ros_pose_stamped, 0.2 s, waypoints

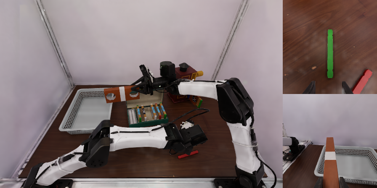R 362 48 262, -18 98 -7, 98 18 -1, 21. L 187 -195 57, 53 -35 -77, -56 -83 -1, 37. Camera -176 10 659, 77 0 -63, 0 -100 0
right_pose: {position: {x: 0.3615, y: 0.0481, z: 0.2621}, orientation: {x: -0.472, y: -0.559, z: -0.433, w: 0.526}}
right_gripper: {position: 0.0209}
left_pose: {position: {x: 0.1873, y: -0.1946, z: 0.0569}, orientation: {x: 0.899, y: -0.277, z: 0.325, w: 0.096}}
left_gripper: {position: 0.0374}

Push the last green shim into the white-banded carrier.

right_pose: {position: {x: 0.3606, y: 0.0488, z: 0.2626}, orientation: {x: -0.472, y: -0.559, z: -0.436, w: 0.524}}
right_gripper: {position: 0.0000}
left_pose: {position: {x: 0.1966, y: -0.2059, z: 0.0344}, orientation: {x: 0.899, y: -0.277, z: 0.325, w: 0.099}}
left_gripper: {position: 0.0369}
